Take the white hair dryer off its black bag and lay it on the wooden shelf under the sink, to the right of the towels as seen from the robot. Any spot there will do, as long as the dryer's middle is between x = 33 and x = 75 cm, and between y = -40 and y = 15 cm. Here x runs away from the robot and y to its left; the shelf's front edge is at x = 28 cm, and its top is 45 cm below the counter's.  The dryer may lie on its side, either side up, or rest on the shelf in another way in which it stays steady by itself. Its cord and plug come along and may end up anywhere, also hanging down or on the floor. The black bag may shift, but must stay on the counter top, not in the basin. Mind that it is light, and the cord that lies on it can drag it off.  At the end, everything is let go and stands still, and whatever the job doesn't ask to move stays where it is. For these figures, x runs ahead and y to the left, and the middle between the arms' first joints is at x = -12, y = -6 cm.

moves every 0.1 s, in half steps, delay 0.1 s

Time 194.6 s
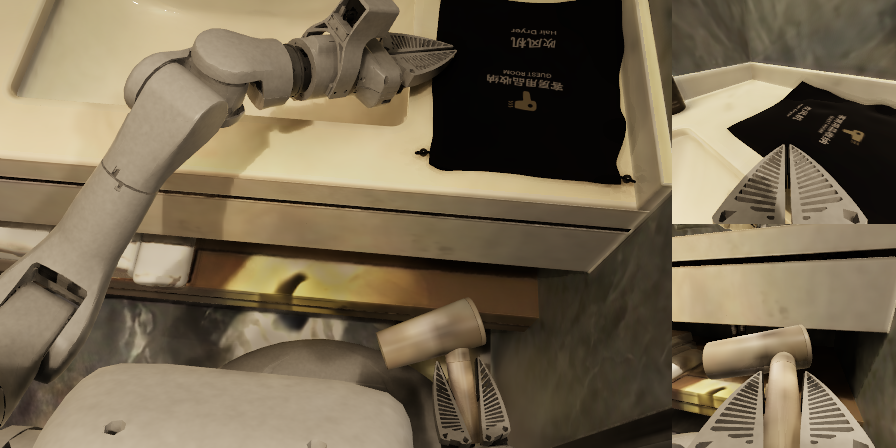C564 R543726301490523597599500510050e535638182 L538661392580541544549499413003e412645299

R493558495494498499490 L500506498
R495558494494500501490 L500506498
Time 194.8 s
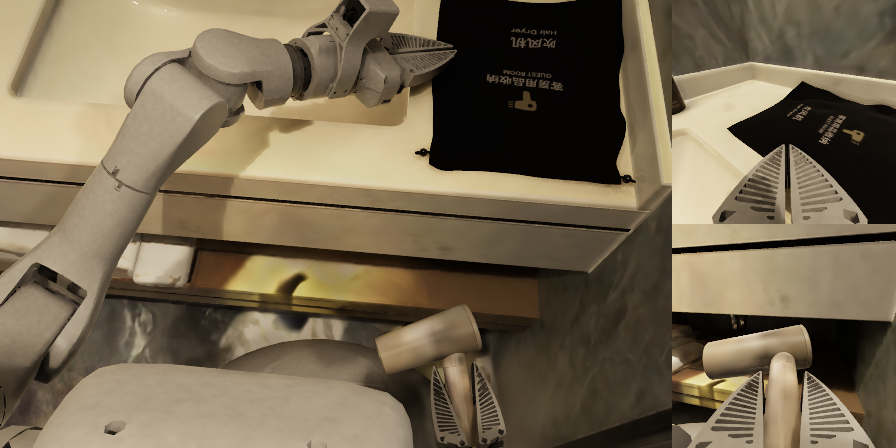C564 R543731301490524597599499510050e535640184 L538661392580541544549499413003e412645299

R495558494494500501490 L502506498
R493558495494500501490 L502506498
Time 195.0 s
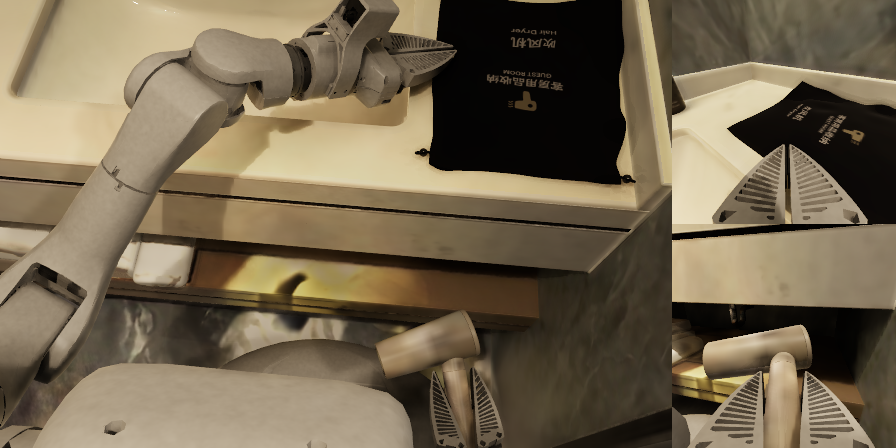C564 R543736300490526596599499510050e535643187 L538661392580541544549499413003e412645299

R494558503494498501490 L500506498
R493558509492498501490 L500506498
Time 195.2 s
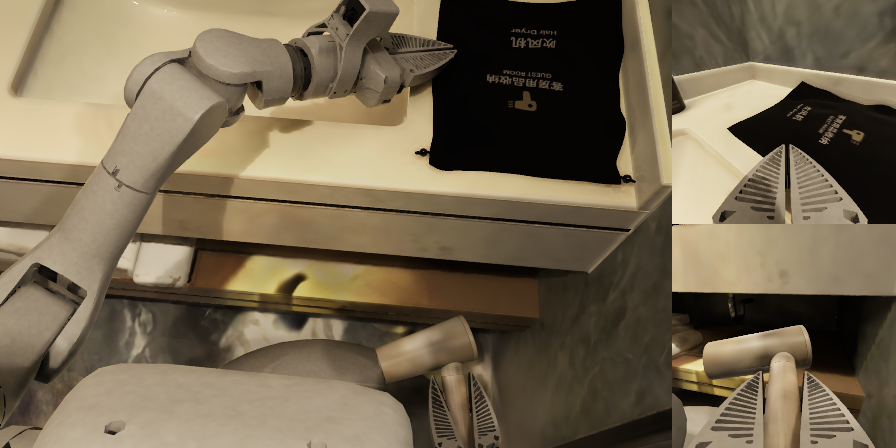C564 R543743300490528595599500510050e536647191 L538661392580541544549499413003e412645299

R493556513492498501490 L500506498
R493558509492500501490 L502506498
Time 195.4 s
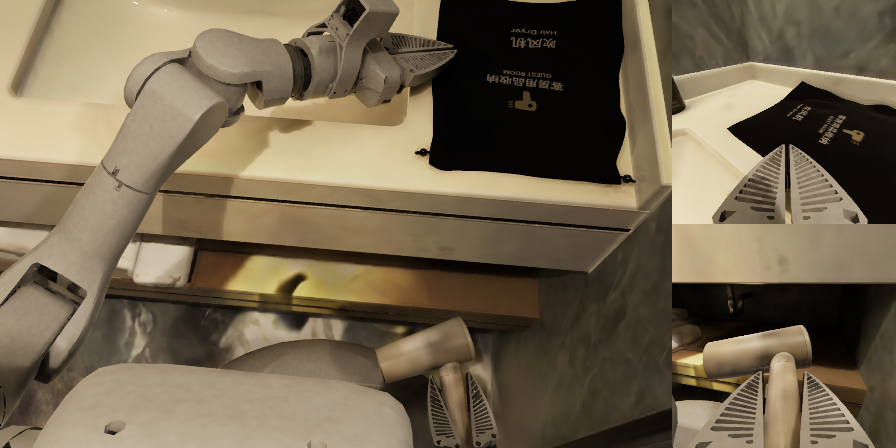C564 R544747301490530595599500510050e536649194 L538661392580541544549499413003e412645299

R495556529492500499490 L502506498
R495550551492500499490 L500506498
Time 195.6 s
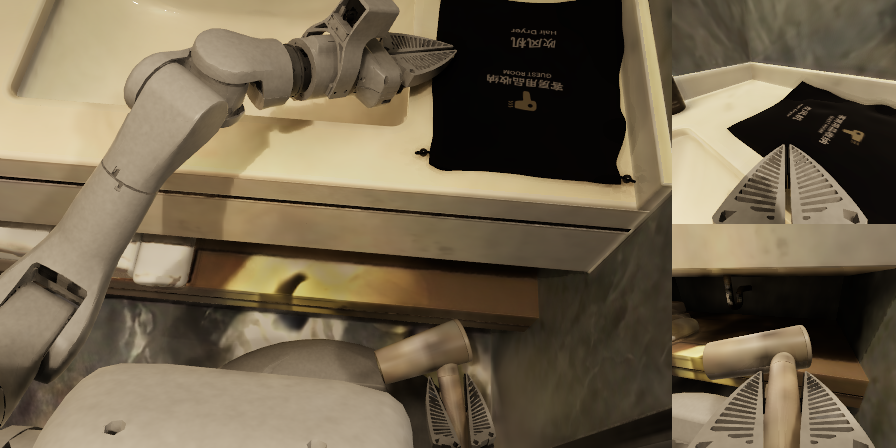C564 R544753305490533594599499510050e536652199 L538661392580541544549499413003e412645299

R497548557492500501490 L500506498
R498536560492500501490 L500506498
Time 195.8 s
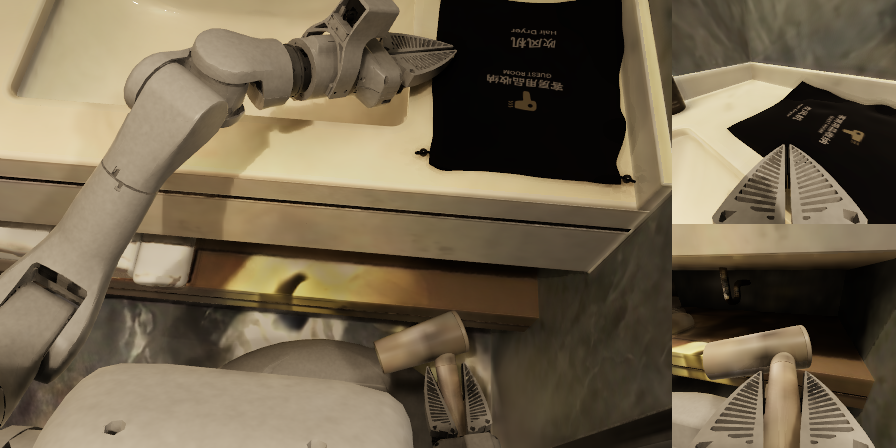C564 R544756309491535593599499510050e536653202 L538661392580541544549499413003e412645299

R496522569492500501490 L502506498
R495510573 L502506498
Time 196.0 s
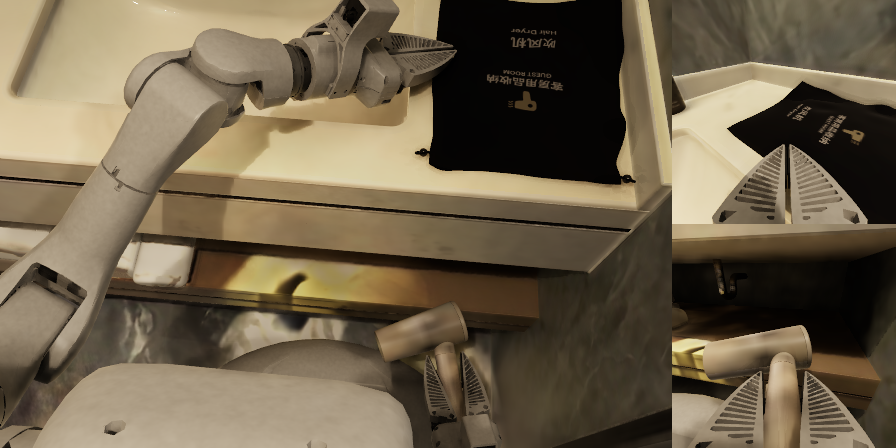C564 R545759318491537592600500510050e536655205 L538661392580541544549499413003e412645299

R495508573496500500490 L500506498
R495508575494500501490 L500506498
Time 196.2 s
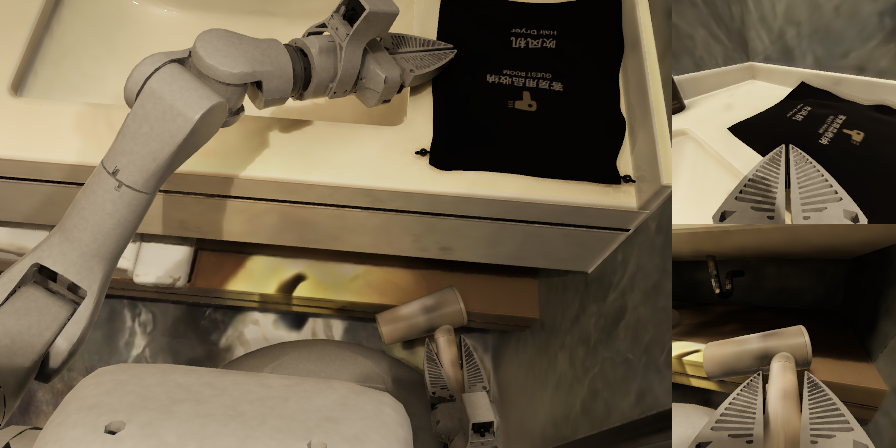C564 R545759323491538592600500510050e536656206 L538661392580541544549499413003e412645299

R495506575 L500506498
R495504573496502500490 L502506498
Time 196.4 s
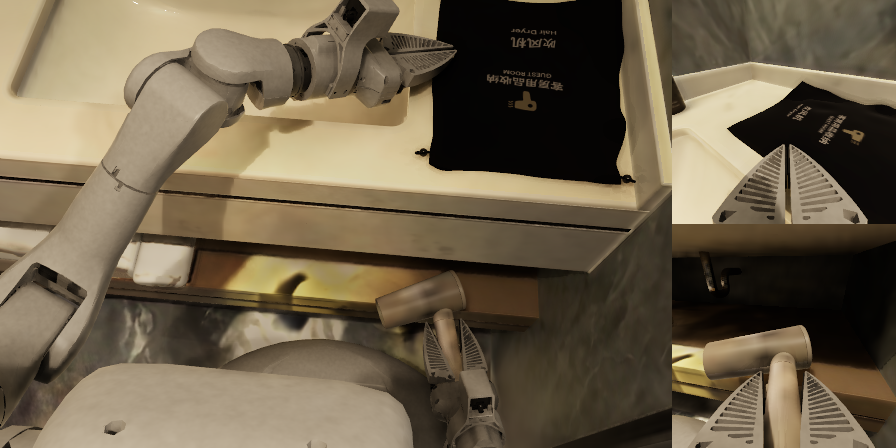C564 R546760330491540591600500509050e536657209 L538661392580541544549499413003e412645299

R495504575494502499490 L502506498
R495504575 L500506498
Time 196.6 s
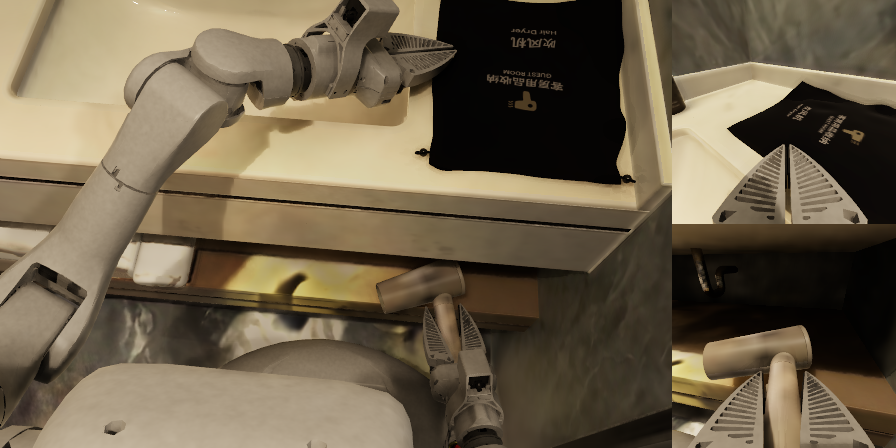C564 R546760339492542591600500508050e536658213 L538661392580541544549499413003e412645299

R497506575496500500490 L500506498
R497506575494500501490 L500506498
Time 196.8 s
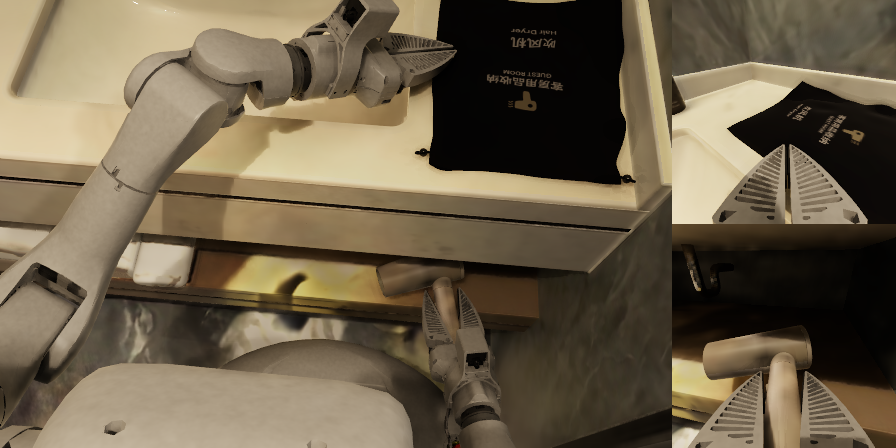C564 R546760345493542590600500508050e536659215 L538661392580541544549499413003e412645299

R497506573 L500506498
R495508575496500500490 L502506498
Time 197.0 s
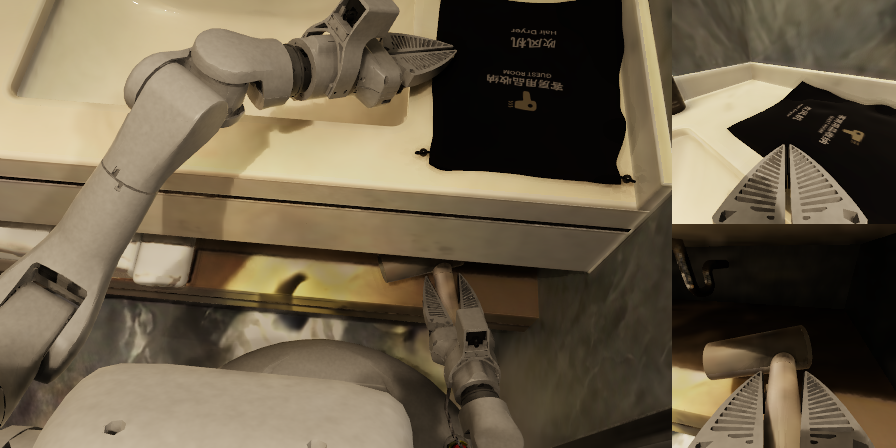C564 R547760354493544590600500508050e536661221 L538661392580541544549499413003e412645299

R495516571 L502506498
R494518563496500500490 L500506498
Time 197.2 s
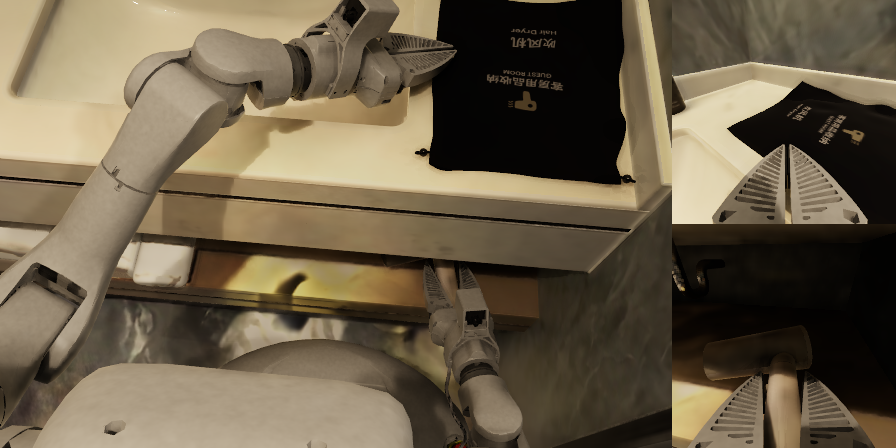C564 R547762359493545589600500508050e537662226 L538661392580541544549499413003e412645299

R494514545 L500506498
R493522529 L500506498
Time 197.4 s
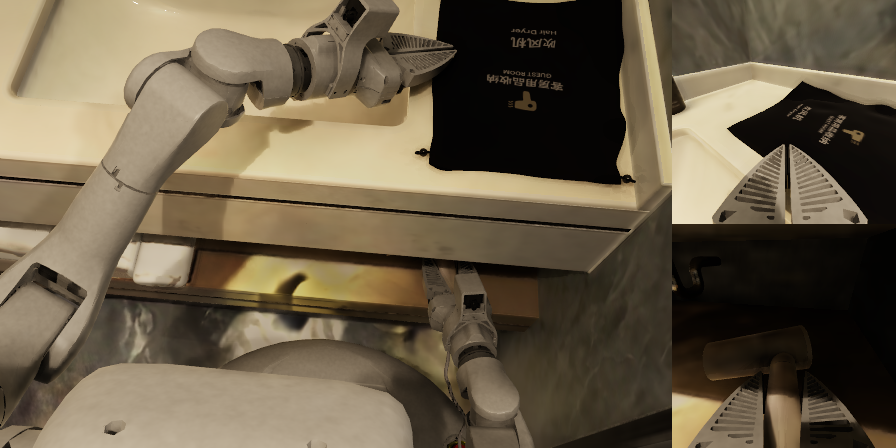C564 R548763365493545589600500507050e537663232 L538661392580541544549499413003e412645299

R492530519496500498490 L500506498
R494526519 L502506498
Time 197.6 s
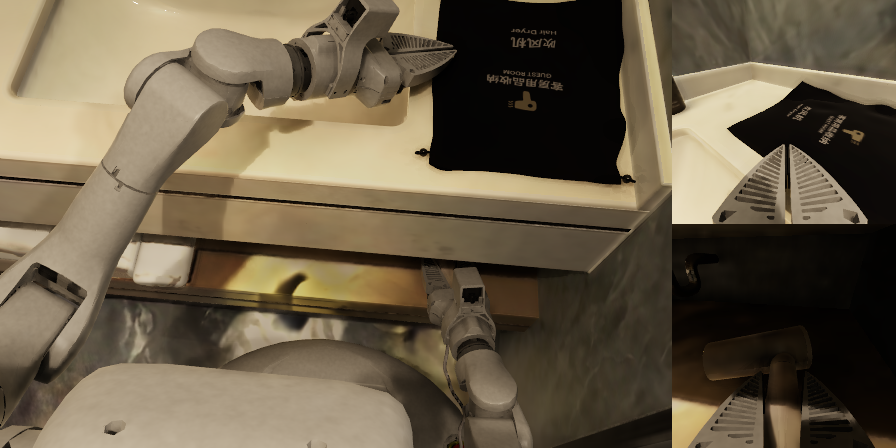C564 R548765366494546588600500507050e537663235 L538661392580541544549499413003e412645299

R493514511 L502506498
R492516505 L500506498
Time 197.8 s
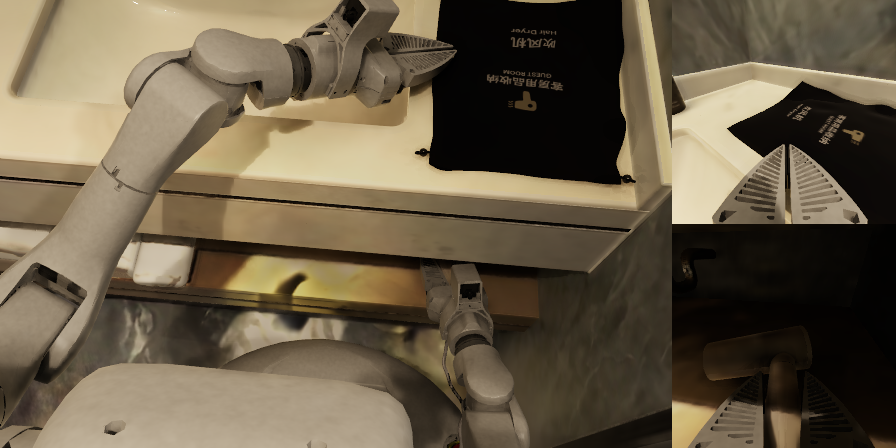C564 R548767368494546588600500507050e537663238 L538661392580541544549499413003e412645299

R492518503 L500506498
R492518503 L500506498
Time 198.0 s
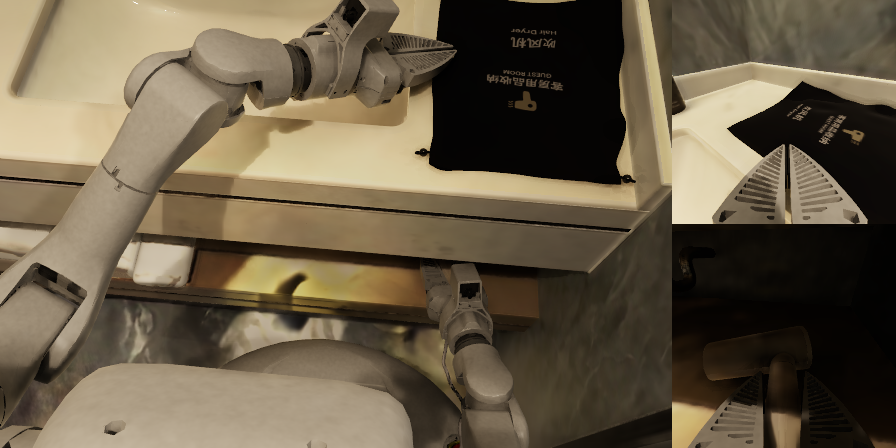C564 R548769368494547588600500507050e537664240 L538661392580541544549499413003e412645299

R492514505 L502506498
R490514503 L502506498
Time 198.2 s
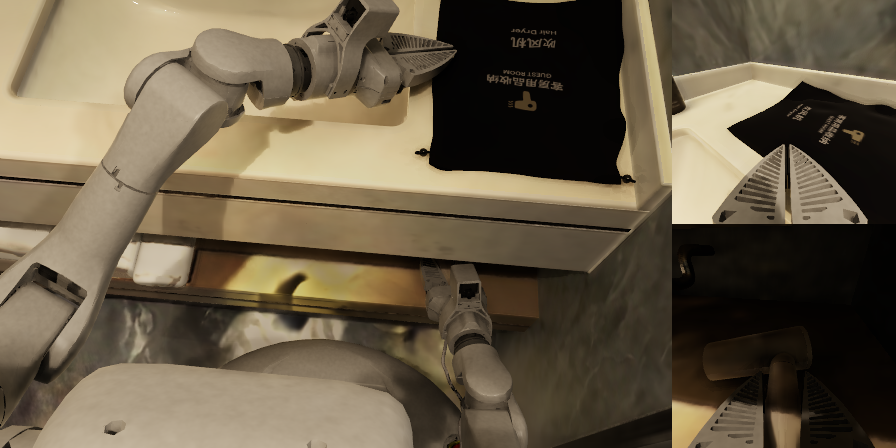C564 R548770369494546588600500507050e537664243 L538661392580541544549499413003e412645299

R490514501 L500506498
R492514499 L500506498
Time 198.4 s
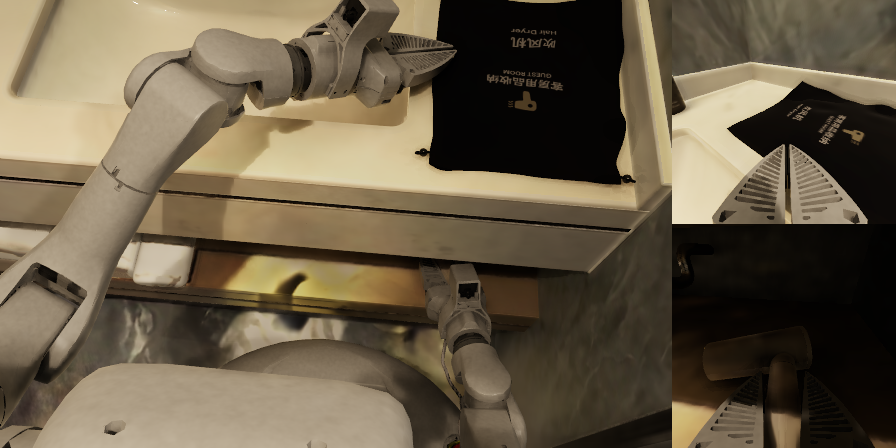C564 R548770369494546589600500507050e537663244 L538661392580541544549499413003e412645299

R492514497 L500506498
R492514497 L500506498
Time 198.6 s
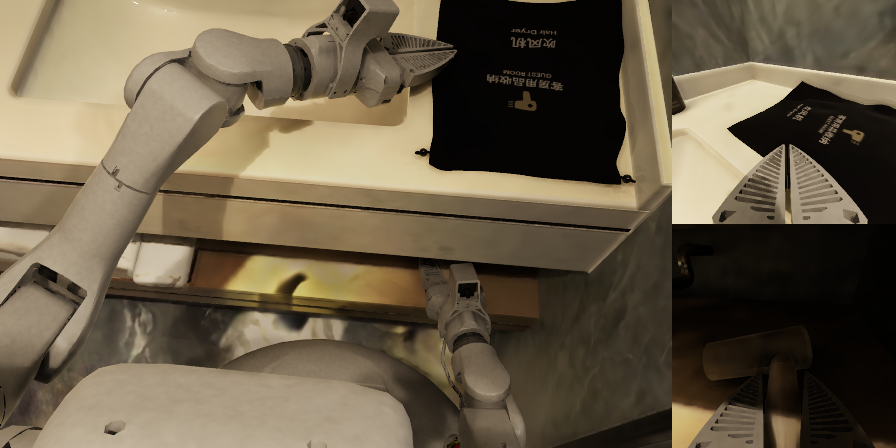C564 R548770370494546589600500507050e537663246 L538661392580541544549499413003e412645299

R491514495 L502506498
R491512493 L502506498
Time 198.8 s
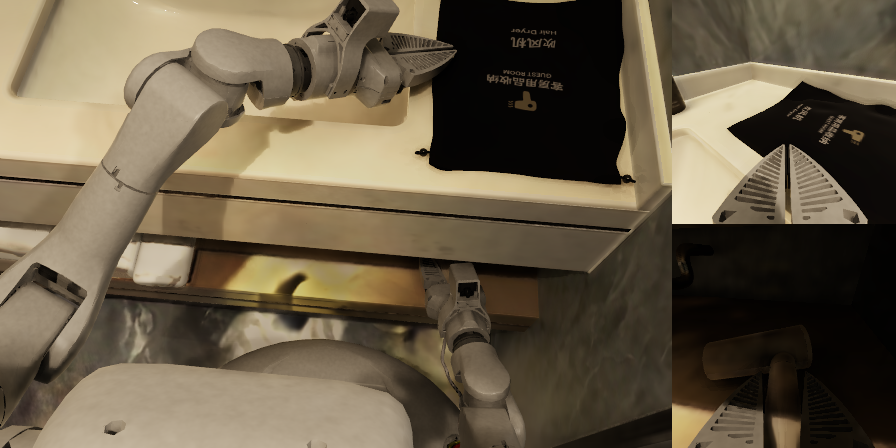C564 R548770370494545589600500507050e538663247 L538661392580541544549499413003e412645299

R491512491 L500506498
R491512491 L500506498
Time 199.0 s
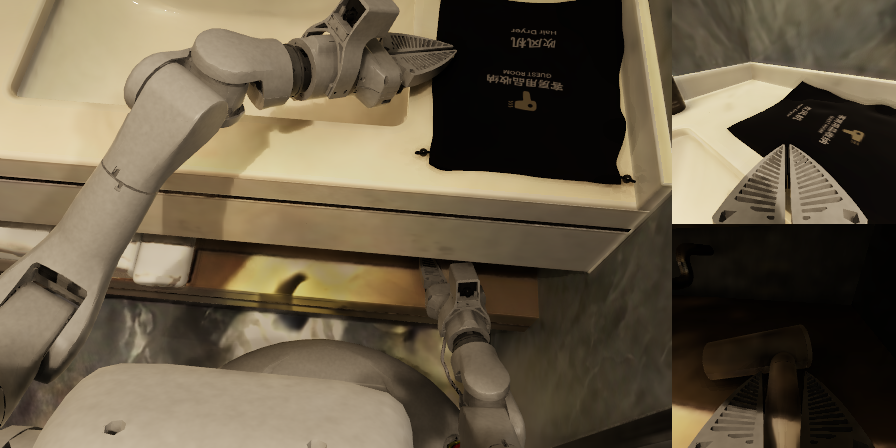C564 R548770370494545589600500507050e537663247 L538661392580541544549499413003e412645299

R491512491 L500506498
R491510493 L500506498
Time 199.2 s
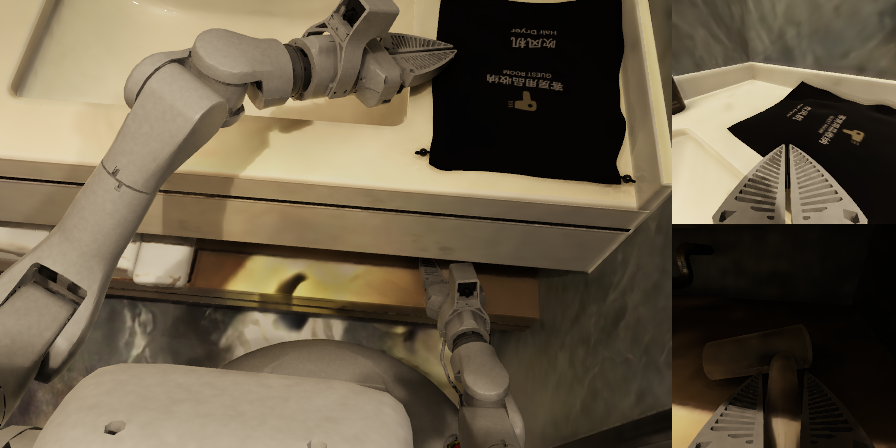C564 R547771370494546589600500507050e537663247 L538661392580541544549499413003e412645299

R495508494 L502506498
R497506494 L502506498
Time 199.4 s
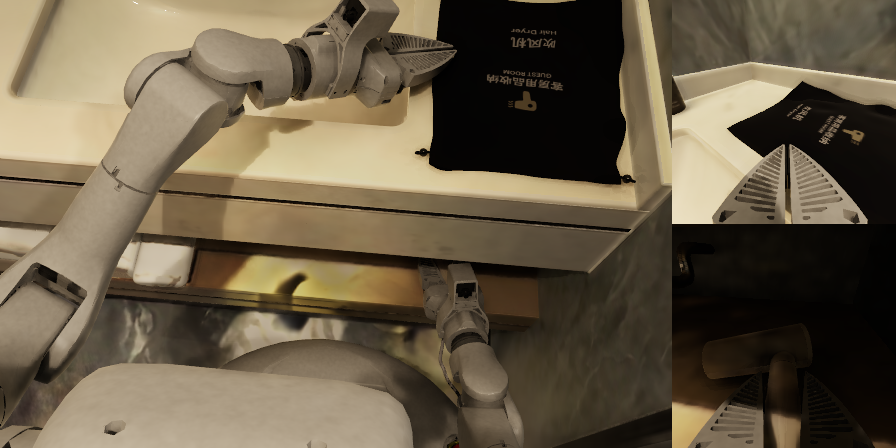C564 R547771370494546589600500507050e537663247 L538661392580541544549499413003e412645299

R498506496 L500506498
R498504496 L500506498
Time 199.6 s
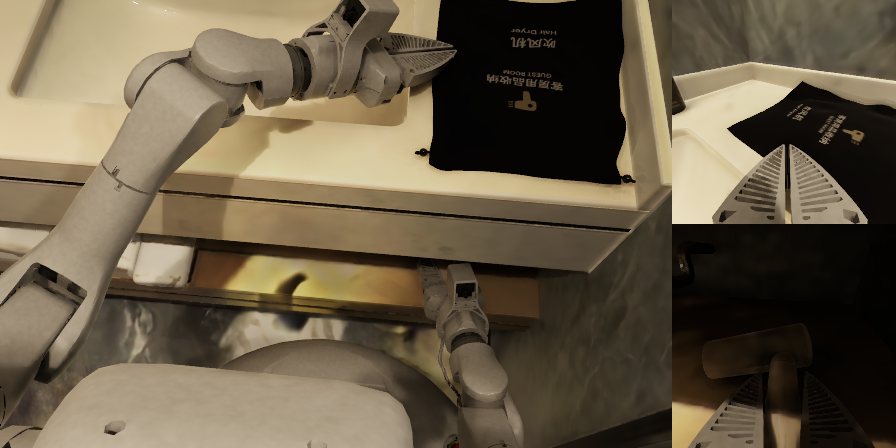C564 R547771369494546589600500507050e537663247 L538661392580541544549499413003e412645299

R498504496 L500506498
L500506498
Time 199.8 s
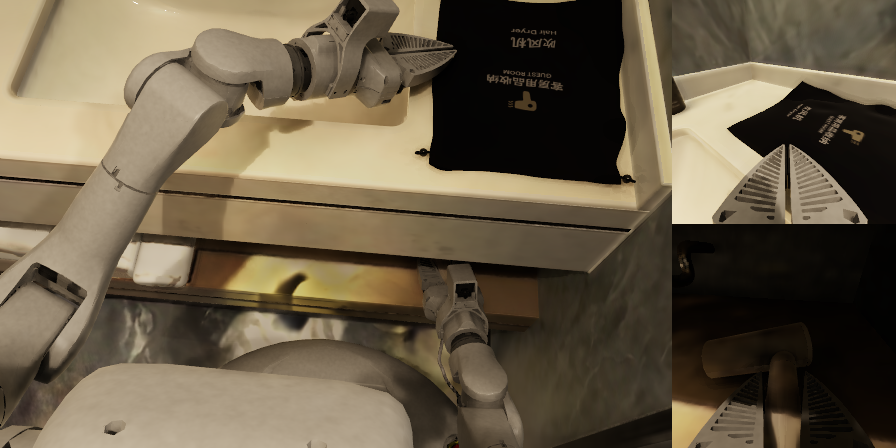C564 R547771369494546588600500507050e537663247 L538661392580541544549499413003e412645299

L502506498
R500502498500500500536 L500488498
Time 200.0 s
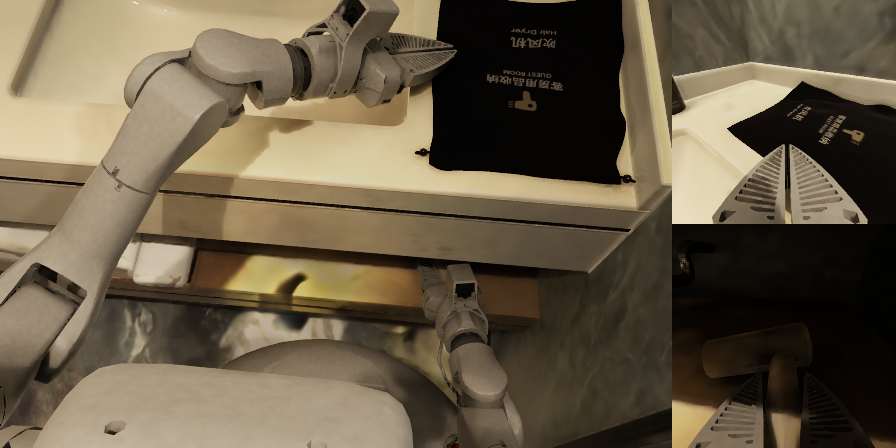C564 R547772369494546588600500507051e537663247 L538661392580541544549499413003e412645299

R500502498500500500536 L498472498502500498500
R503486488500500500532 L481452490503498494500
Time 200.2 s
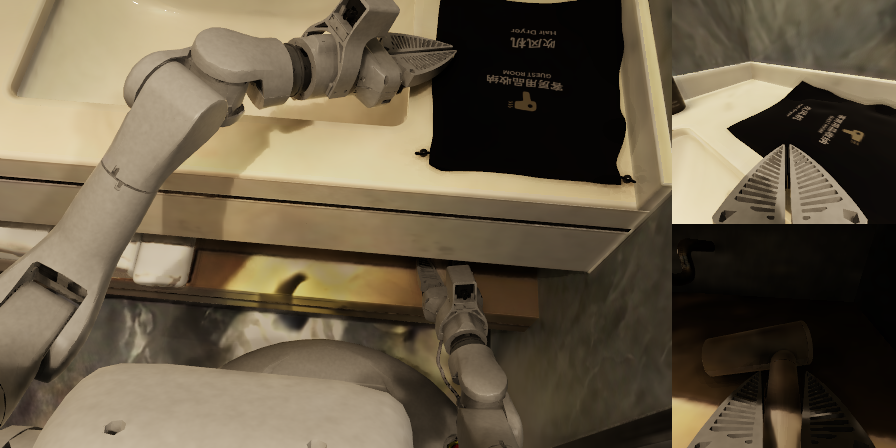C564 R546772368493547588600500508081e537663245 L537657392580540545549499413003e412645299

R504470480502500500506 L468442477505498491500
R505474465 L463454471505498493500
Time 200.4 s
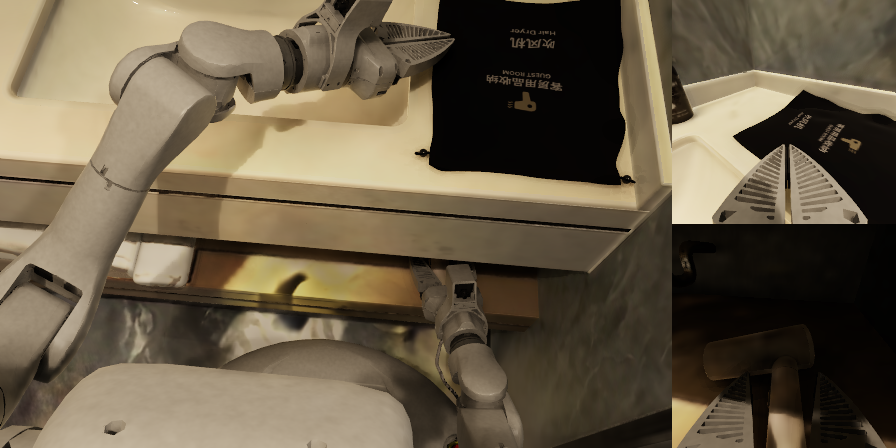C564 R546769368493546588600499508084e537663241 L534652391580537546550499413003e410646297

R510466455 L455466466505496493500
R513454449 L448472463505496491500
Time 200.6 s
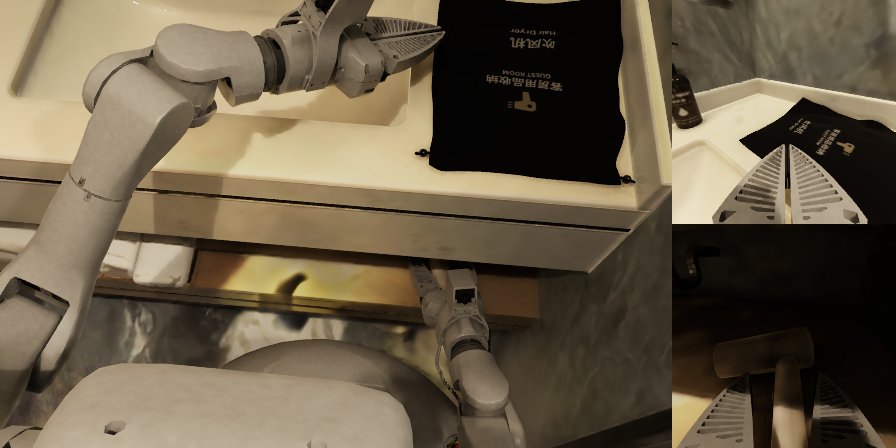C564 R546766364493546588600499508084e536663233 L529647388581534548551500414003e407647293

R514450440 L446480459503496492500
R512450441 L456484464503496494500
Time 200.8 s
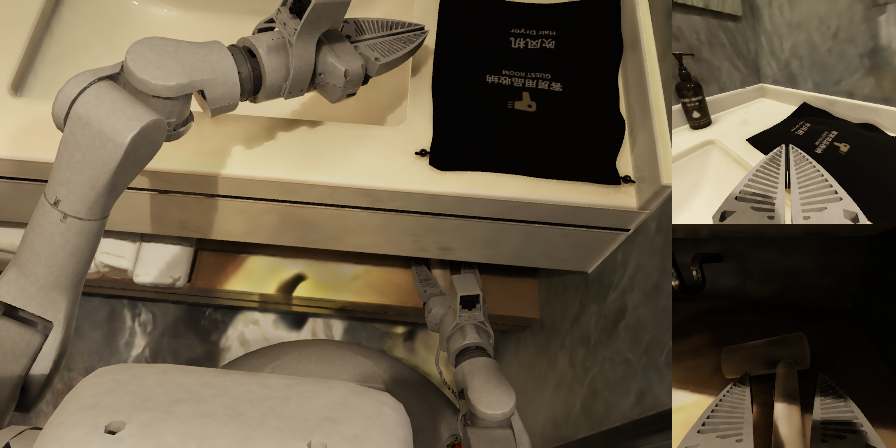C564 R546761359493546588600499508084e536662224 L523645385581531550553500415003e404649287

R511450449 L469488471
R510456457 L478490478502498496500
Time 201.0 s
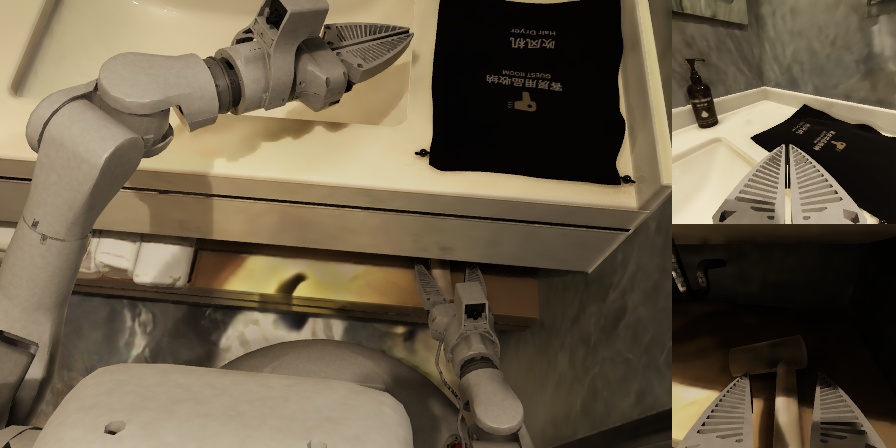C564 R547755354493546588600499508084e536660216 L520643383581529551554500416003e402650283

R509464467 L480492484
R510470475 L489496485e482498484
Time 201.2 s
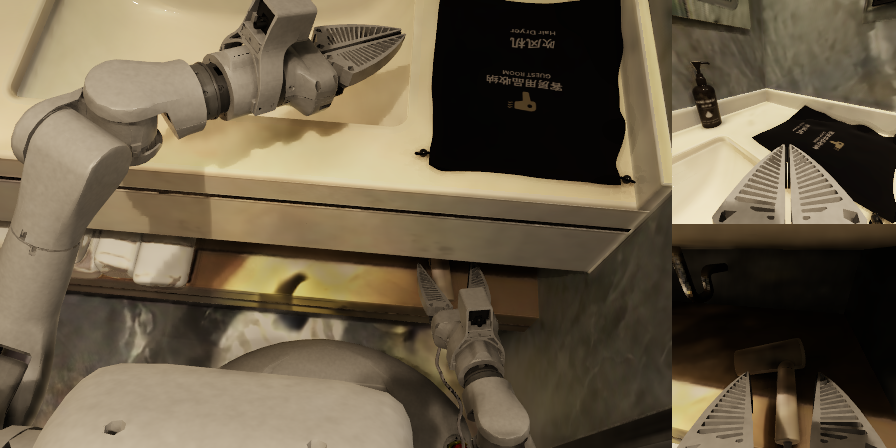C564 R547751351493546588600499508084e536657210 L518642381581528552554499416003e400651281

R510474481 L495496490e485496491
R509478485 L494498497
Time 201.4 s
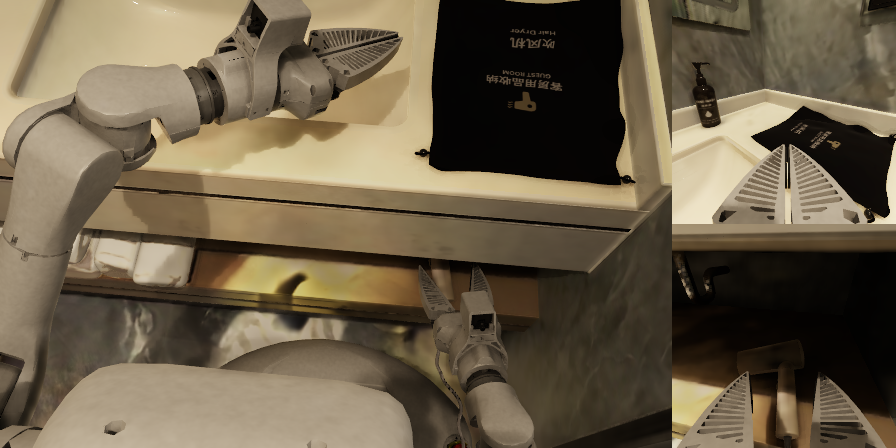C564 R547749349493546588600499508084e536656208 L517642380581528552554499416003e399650280

R509482487 L496496498
R509486489 L498498496
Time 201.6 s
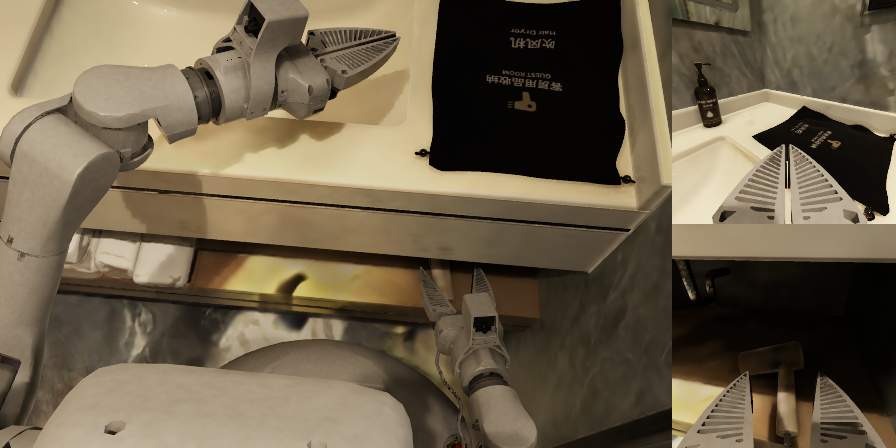C564 R547748348493547588600499508084e536656206 L517642380581528552554500416003e399650280

R509488493 L498498496502500498500
R508488495
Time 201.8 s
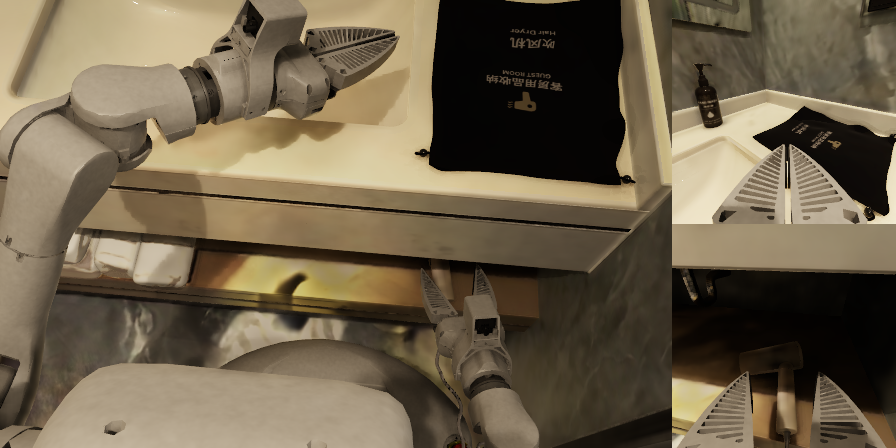C564 R547747347493547588600499508084e536655205 L516641380581528552554500416003e398650279

R508488495
R507488493
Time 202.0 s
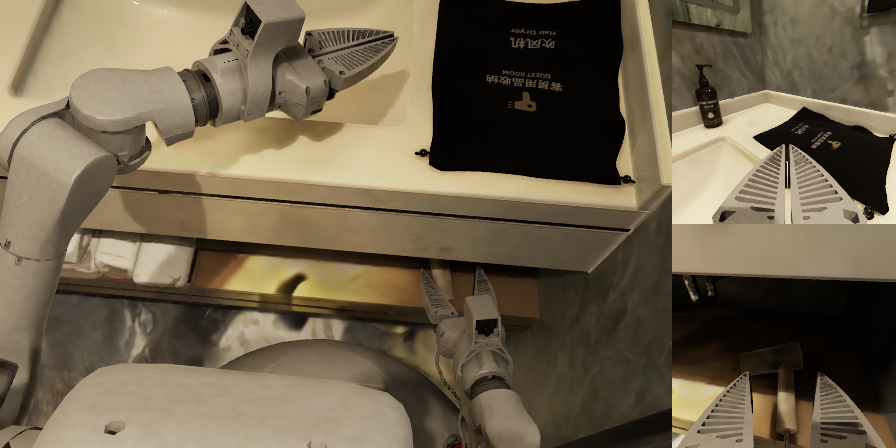C564 R547746347493547588600499508084e536655204 L516641380581527552554499416003e398650279

R508490495
R508494497
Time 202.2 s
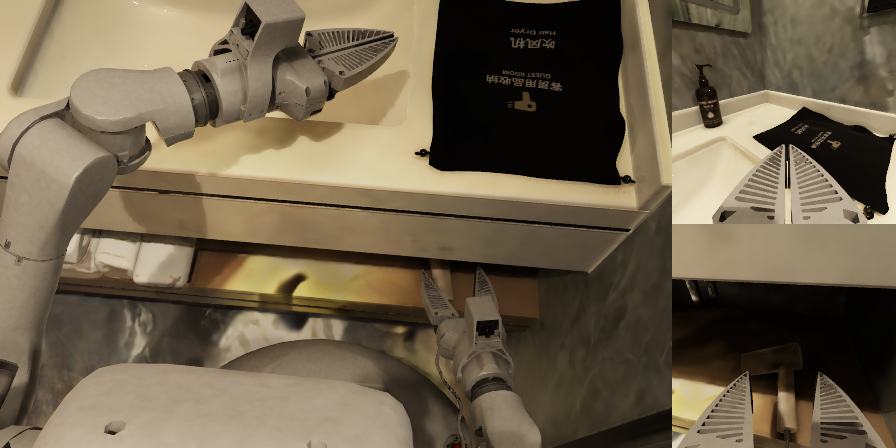C564 R547745346493547588600499508084e536654203 L516642380581527552554499416003e398650279

R508496499
R508496501
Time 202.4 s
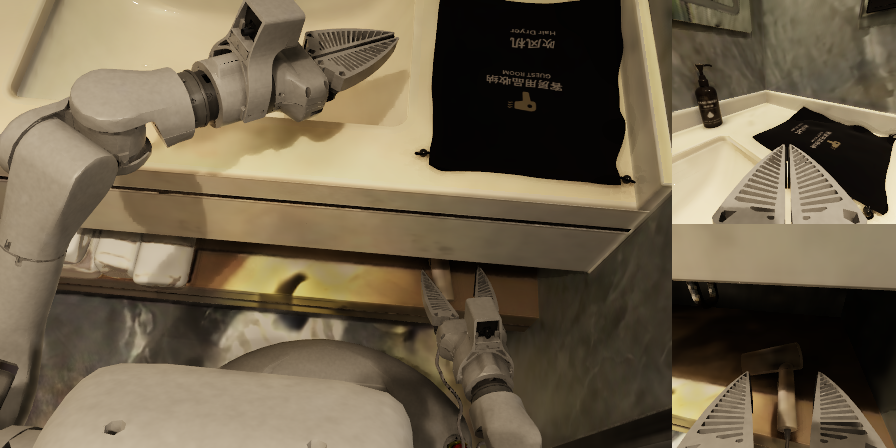C564 R547745346493547588600499508084e536654203 L516641380581527552554499416003e398650279

R508496501
R508496501
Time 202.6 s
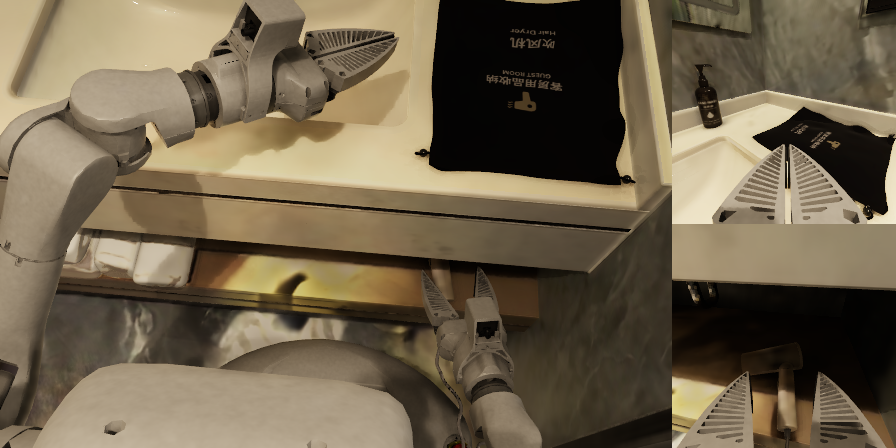C564 R548745346493547588600500508084e536654203 L516641380581527552554499416003e398650279

R504496502
R504496502
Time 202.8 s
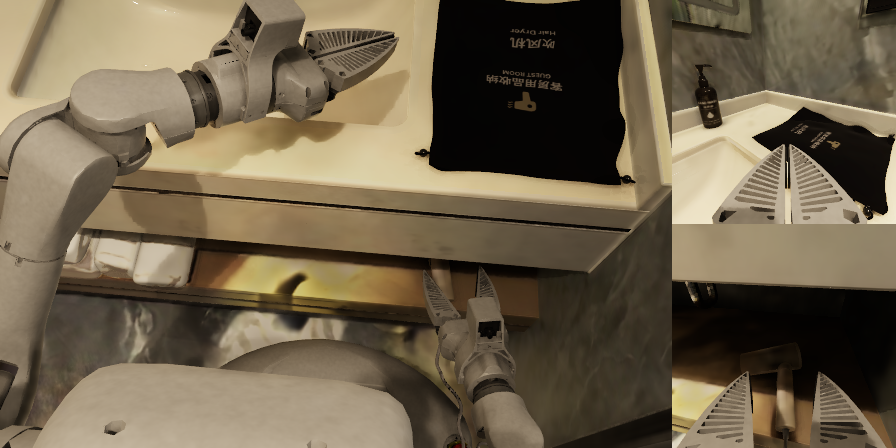C564 R548745346493547588600500508084e536654203 L516641380581527552554500416003e398650279

hold
hold
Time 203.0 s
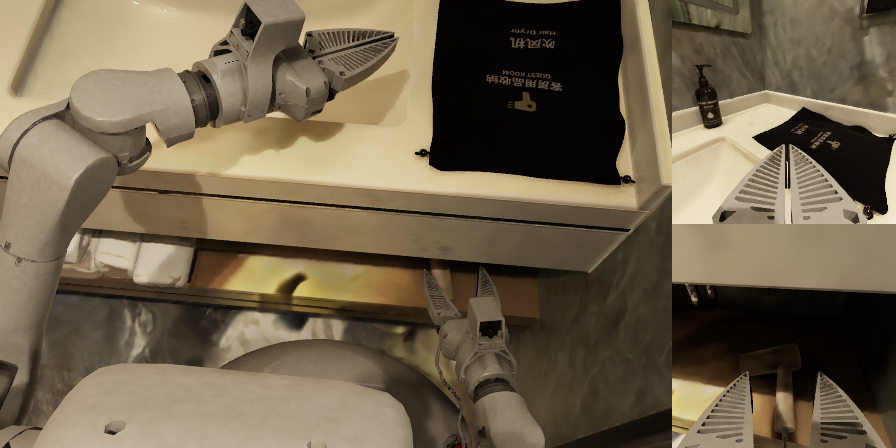C564 R549744346493546588600500508084e536654203 L516641380581527552554500416003e398650279

hold
hold
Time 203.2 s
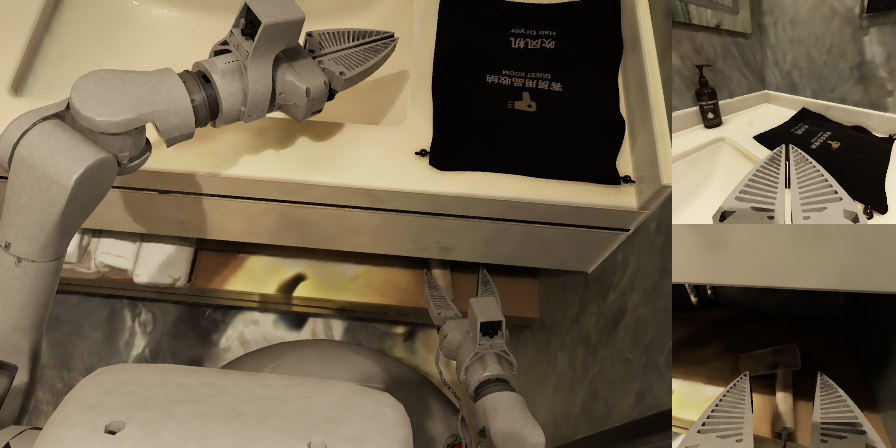C564 R549744346493546588600500508084e536654203 L516641380581527552554500416003e398650279

hold
hold
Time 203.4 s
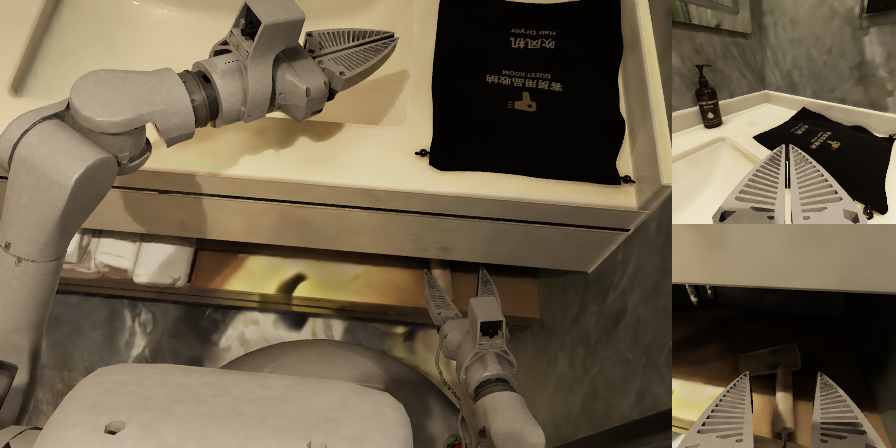C564 R549744346493546588600500508084e536654203 L516641380581527552554500416003e398650279

hold
hold
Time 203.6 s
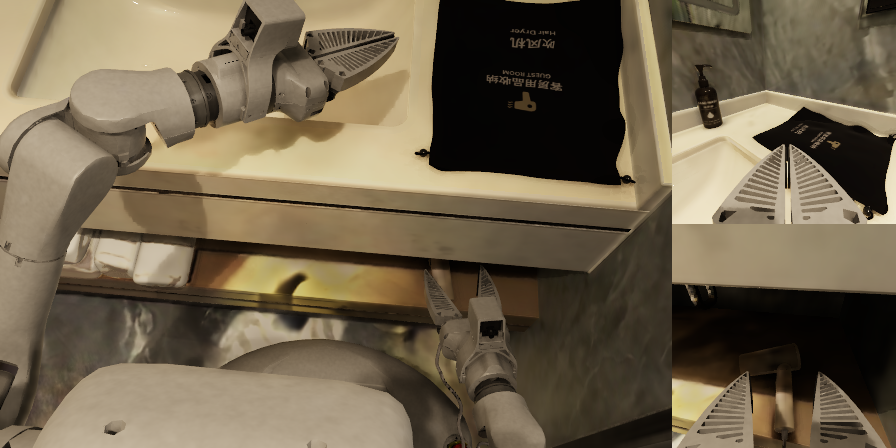C564 R549744346493546588600500508084e536654203 L516641380581527552554500416003e398650279

hold
hold
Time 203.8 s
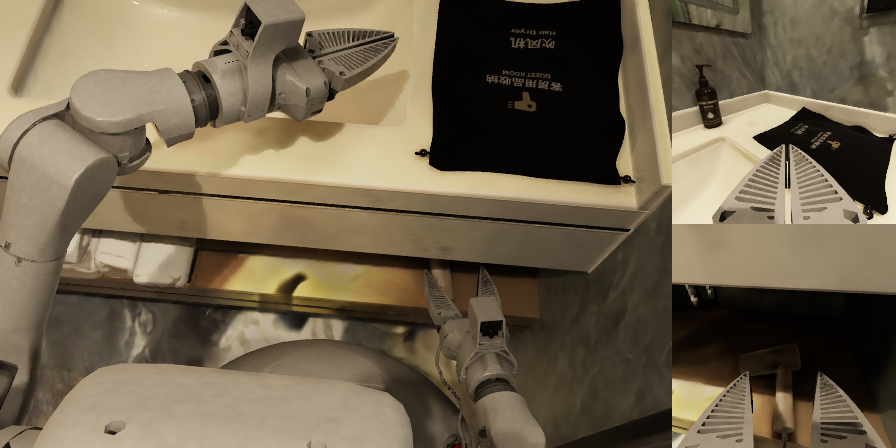C564 R549744346493546588600500508084e536654203 L516641380581527552554500416003e398650279

hold
hold
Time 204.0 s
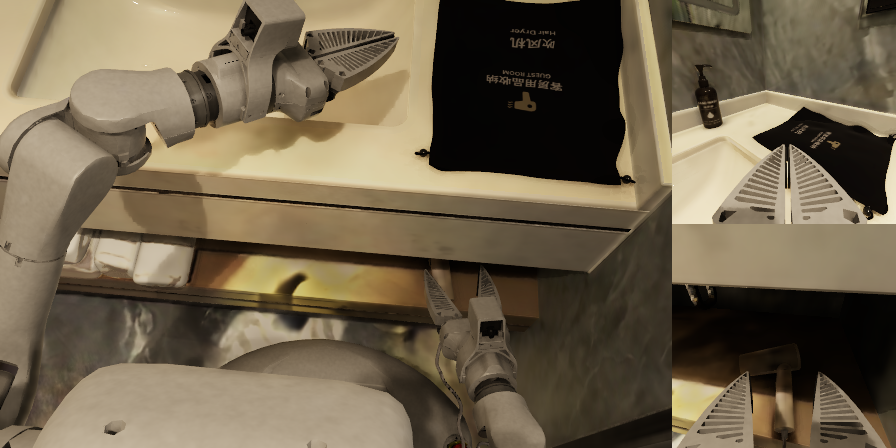C564 R549744346493546588600500508084e536654203 L516641380581527552554500416003e398650279

hold
hold
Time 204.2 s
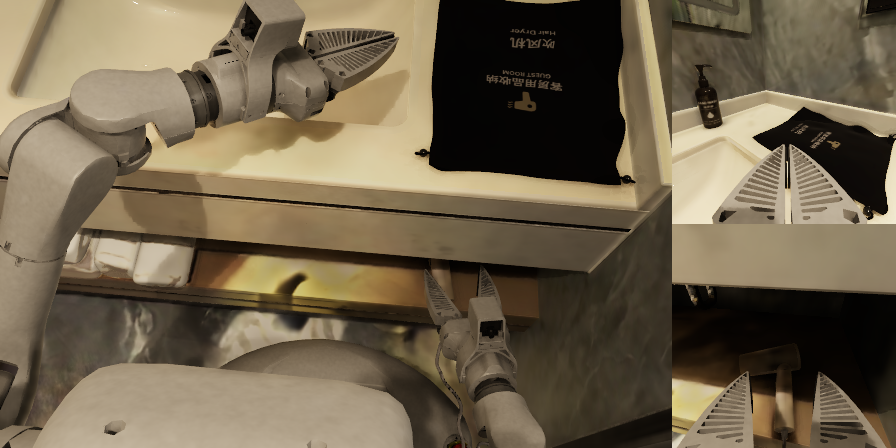C564 R549744346493546588600500508084e536654203 L516641380581527552554500416003e398650279

done
